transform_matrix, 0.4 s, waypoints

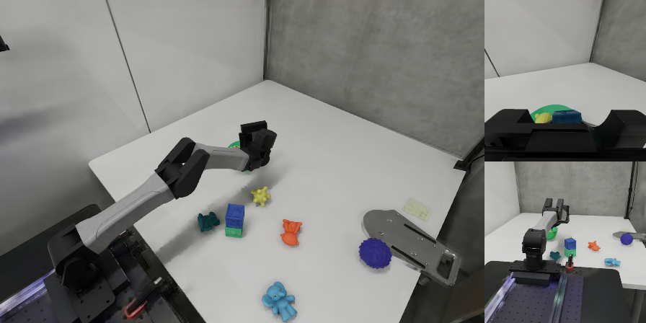R 672 102 100, 53 82 -21, 84 -53 5, 48. Camera 108 -412 731, 52 51 -69, 70 -71 0
matrix: 0.069 0.844 0.532 0.672 0.209 -0.534 0.819 0.102 0.976 0.055 -0.213 0.100; gripper: 0.048

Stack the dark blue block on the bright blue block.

matrix: -0.161 0.802 0.575 0.692 0.225 -0.537 0.813 0.097 0.961 0.261 -0.094 0.208; gripper: 0.005
